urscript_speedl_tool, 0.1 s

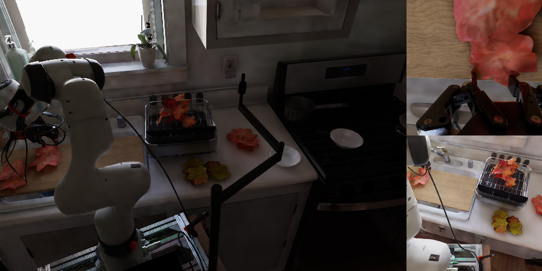R -686 882 1067, 15 97 16, -98 18 -12, 51. Camera 936, 0 61 79, 100 -1 0

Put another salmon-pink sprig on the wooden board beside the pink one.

speedl(in_tool([0.000, -0.006, 0.002, 0.00, 0.00, 0.00]), a=5)
rq_move(64)
